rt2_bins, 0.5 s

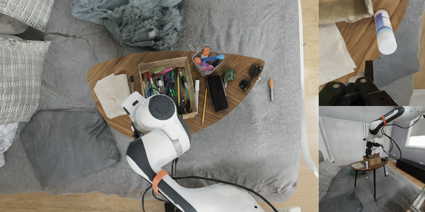R 532 372 150, 1 27 -96, -99 13 2, 57. Camera 393 305 1194, 19 -3 -98, -14 -99 0

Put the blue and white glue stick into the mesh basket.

0 128 130 127 129 128 129 87
